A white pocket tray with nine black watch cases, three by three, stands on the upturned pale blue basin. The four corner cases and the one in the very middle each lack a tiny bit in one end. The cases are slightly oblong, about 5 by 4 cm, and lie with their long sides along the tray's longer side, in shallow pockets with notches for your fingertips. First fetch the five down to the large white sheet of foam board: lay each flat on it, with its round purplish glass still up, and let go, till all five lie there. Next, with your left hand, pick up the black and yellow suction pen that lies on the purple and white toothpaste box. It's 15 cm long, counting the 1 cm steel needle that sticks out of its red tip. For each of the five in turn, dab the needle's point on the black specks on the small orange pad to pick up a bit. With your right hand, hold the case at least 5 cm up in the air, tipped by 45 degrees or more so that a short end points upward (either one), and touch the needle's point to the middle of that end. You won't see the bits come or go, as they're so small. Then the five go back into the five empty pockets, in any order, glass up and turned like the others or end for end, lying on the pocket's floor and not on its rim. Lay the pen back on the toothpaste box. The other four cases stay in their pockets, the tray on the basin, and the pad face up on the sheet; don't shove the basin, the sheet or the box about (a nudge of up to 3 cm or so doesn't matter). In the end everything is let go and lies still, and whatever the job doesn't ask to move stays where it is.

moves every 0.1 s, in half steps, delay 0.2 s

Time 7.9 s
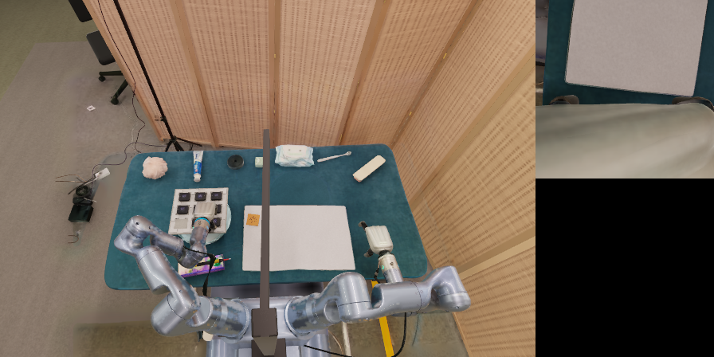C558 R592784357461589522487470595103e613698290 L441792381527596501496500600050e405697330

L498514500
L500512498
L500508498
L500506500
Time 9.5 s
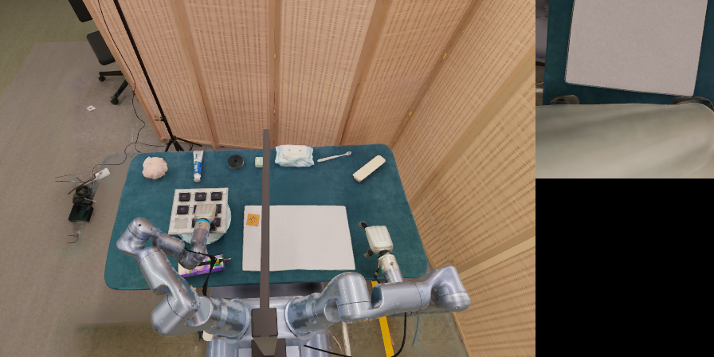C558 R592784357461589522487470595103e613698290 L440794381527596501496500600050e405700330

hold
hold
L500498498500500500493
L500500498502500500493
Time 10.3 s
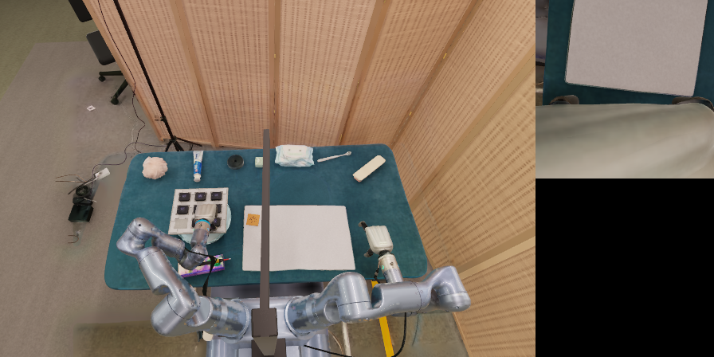C558 R592784357461589522487470595103e613698290 L441794381527596502496499600040e405700330

L498500502500500500488
L500500500500500500488
L500500500500500500488
L500496500
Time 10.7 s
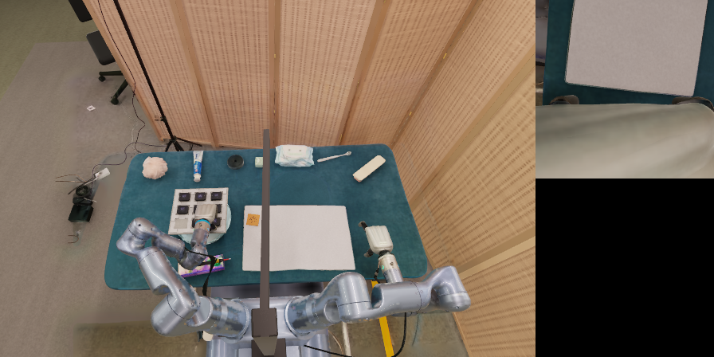C558 R592784357461589522487470595103e613698290 L441794381527596502496499600040e405700330

L500490500
L500492500
L503494503
L503496503
L503496503
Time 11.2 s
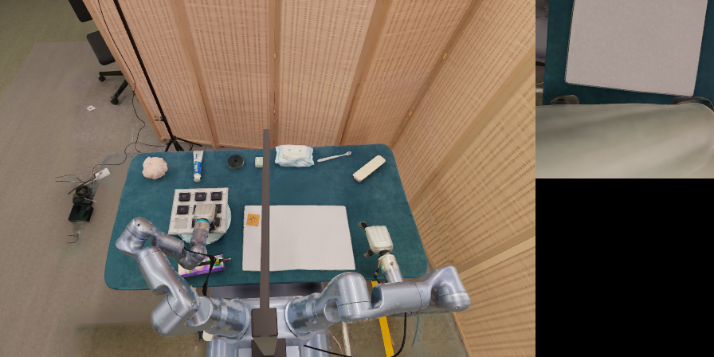C558 R592784357461589522487470595103e613698290 L440794381527596501496500600040e405699330

L502498502
L502498500
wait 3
L503490503
L505480503
L508472502
L511472498
L528478494500498500490
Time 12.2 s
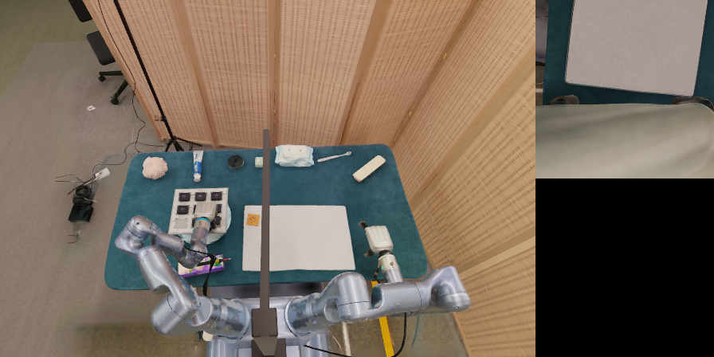C558 R592784357461589522487470595103e613698290 L441790381527596501496500600040e406697331

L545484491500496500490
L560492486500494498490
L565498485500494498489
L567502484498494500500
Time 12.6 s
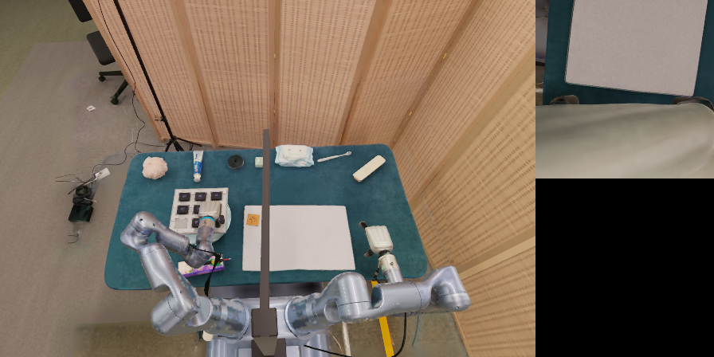C558 R592784357461589522487470595103e613698290 L449786380527596503493499600021e411698334

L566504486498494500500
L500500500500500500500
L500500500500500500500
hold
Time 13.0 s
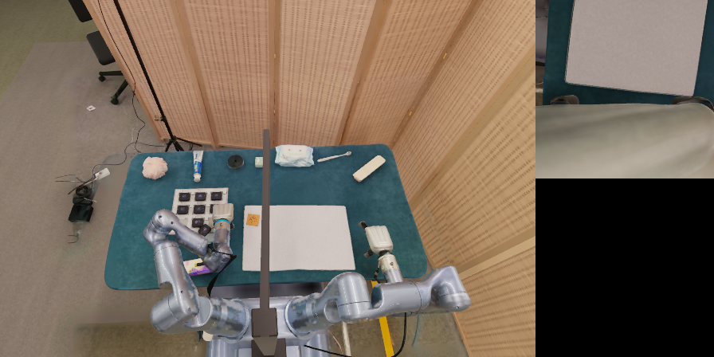C558 R592784357461589522487470595103e613698290 L460786378528596502493500600021e420703338

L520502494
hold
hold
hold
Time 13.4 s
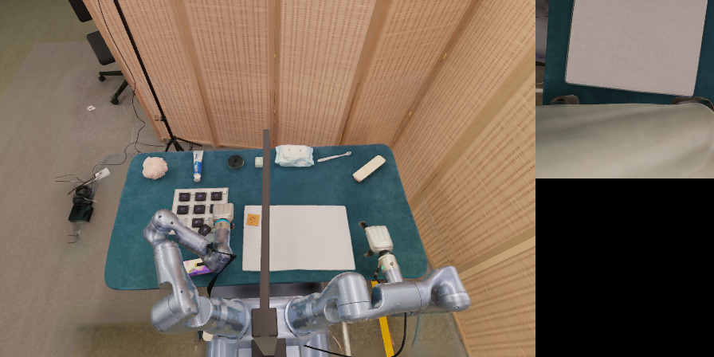C558 R592784357461589522487470595103e613698290 L460786378527596503491500600021e419703338

hold
L494502511500502502534
L485502523500502502534
L474500537502502502517
L468502542501504504505
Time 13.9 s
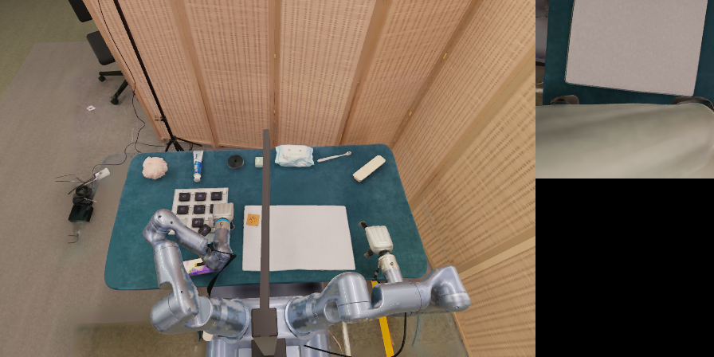C558 R592784357461589522487470595103e613698290 L459786380527596502492500600047e418701338

L465502550501504506500
L464500554501504506500
L462500555499504504500
L462502553499504504500
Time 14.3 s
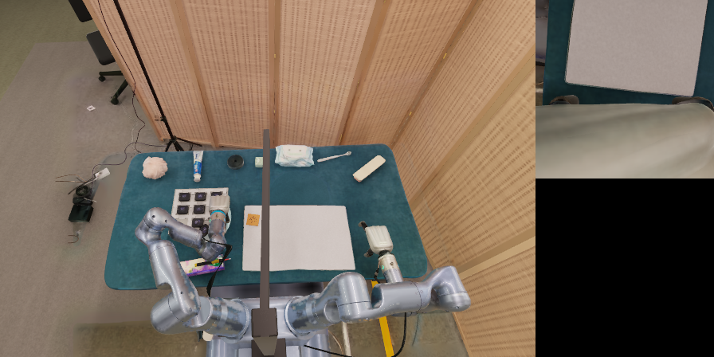C558 R592784357461589522487470595103e613698290 L453786389523597502495499600049e415697337

L460502555501506506500
L462502553501506506500
L463504549
L471506541499502504500
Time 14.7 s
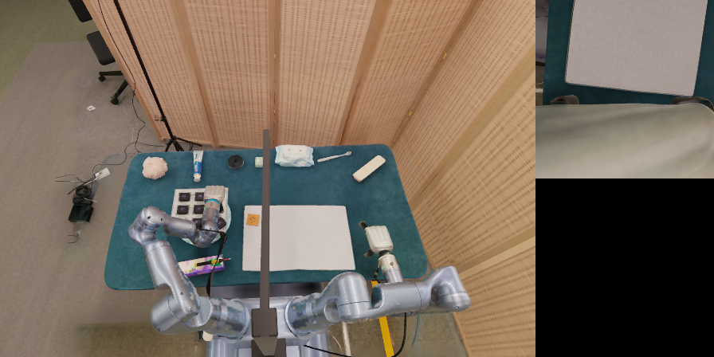C558 R592784357461589522487470595103e613698290 L446786401520598501499499600049e413693336

L475506531
L486504517
L489506514500502500500
L488508516
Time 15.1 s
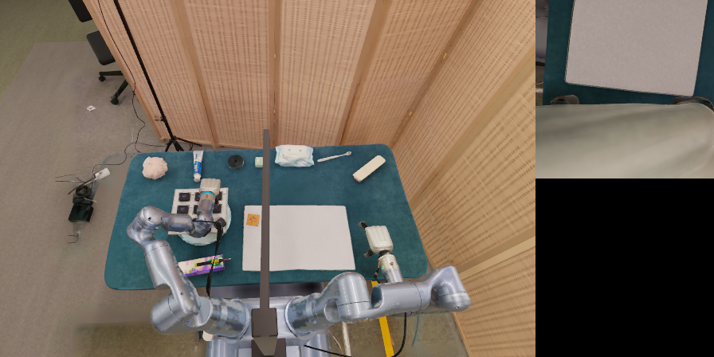C558 R592784357461589522487470595103e613698290 L441787407518598501500499600049e413693336

L487508514
L490508510500500502500
L490508508
L492508509
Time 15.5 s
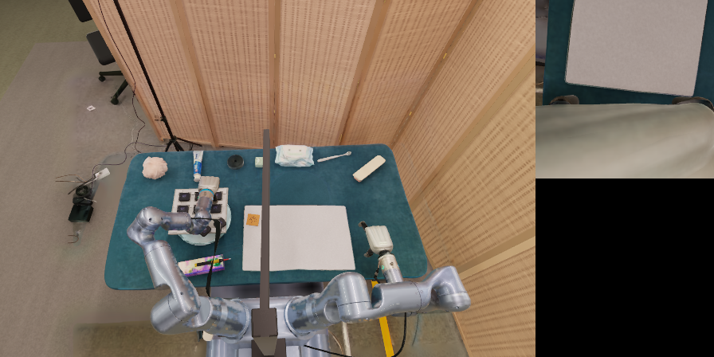C558 R592784357461589522487470595103e613698290 L440788410518598501501499600049e413694336

L494508511
L492510510
L495506505
L496504499
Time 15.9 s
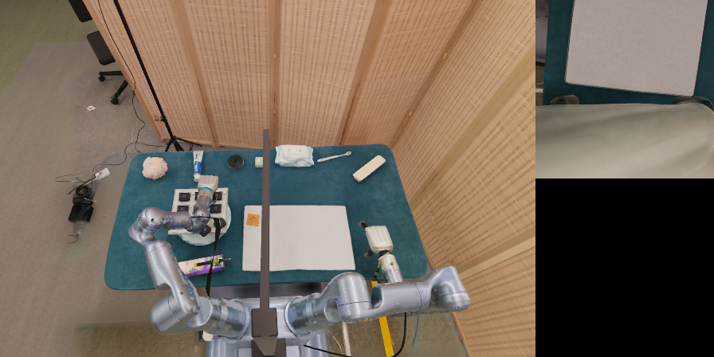C558 R592784357461589522487470595103e613698290 L438789413517599501502499600049e413695336

L497504497
L497504497
L497504497
L496502499
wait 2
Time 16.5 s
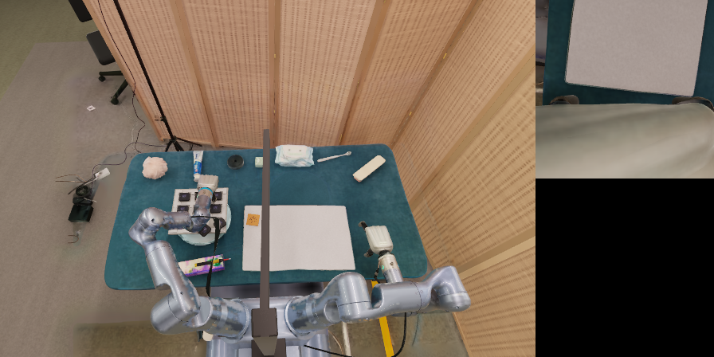C558 R592784357461589522487470595103e613698290 L438790413517599501502499600049e413695336

hold
L500506500
L500512500
L502514500
L500512502
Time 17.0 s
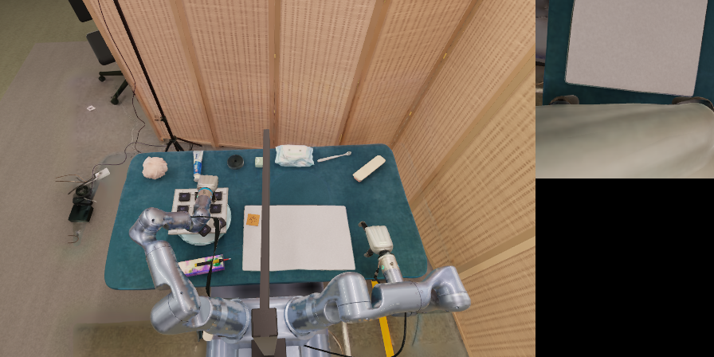C558 R592784357461589522487470595103e613698290 L438791413517598501501499600049e413696336

L502514500
L500512500
L500508500500502500489
L500504500500500500489
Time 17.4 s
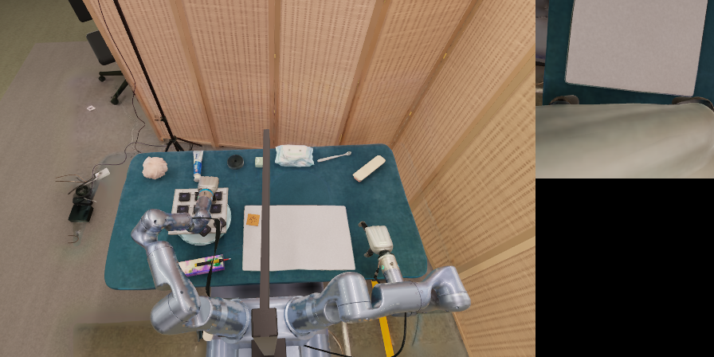C558 R592784357461589522487470595103e613698290 L438794413517599501501499600049e414698336

L502504498
L502504498
L502502500
L500502500
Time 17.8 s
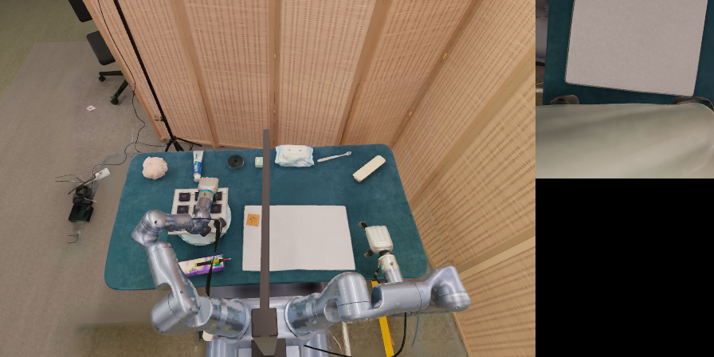C558 R592784357461589522487470595103e613698290 L438794412517598501501499600045e414699336

L500502500
hold
L500504500
L500500500
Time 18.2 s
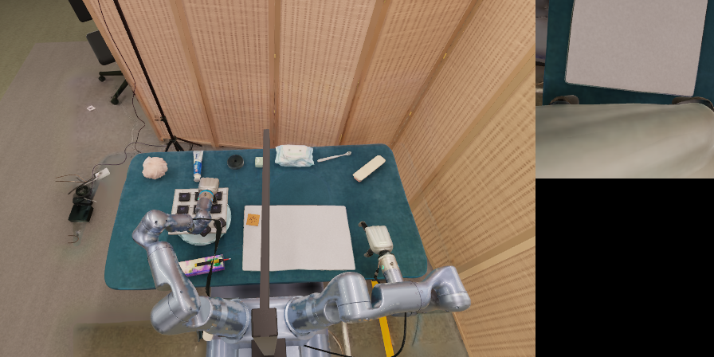C558 R592784357461589522487470595103e613698290 L438795412517598501502499600045e414700336

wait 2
L500498498
L502496498
L502496498
L502496500
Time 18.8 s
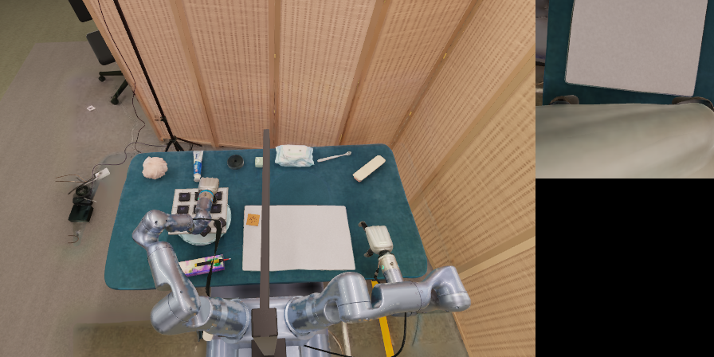C558 R592784357461589522487470595103e613698290 L438795412517598501501499600045e414700336

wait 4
L502500502
hold
L502504500
L502508500500500500481
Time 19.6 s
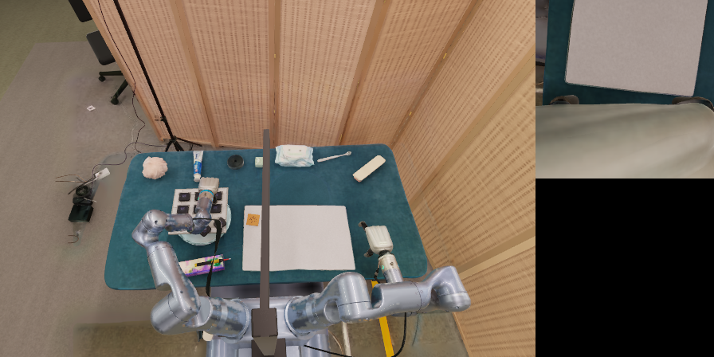C558 R592784357461589522487470595103e613698290 L438794413517599501501499600045e414699336

L502508500500500500481
L500504500500500500488
L500504498500500500488
L500504498500500500488
